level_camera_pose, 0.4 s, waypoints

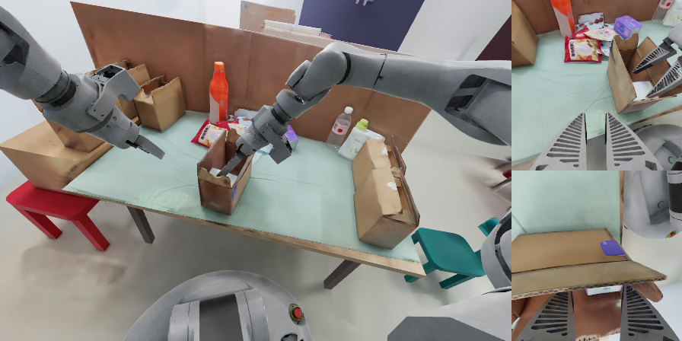R -39 451 468, -54 84 1, -30 -18 -94, 86. L -224 367 423, 23 85 48, 90 0 -43, 34. Base. Head -15 45. Camera 603, 8 69 72, 99 -12 0
R490613367446584501470482406086 L444592356523585548590500457034 B500500500 E500500

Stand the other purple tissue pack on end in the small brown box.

R494601367451587511473497404087
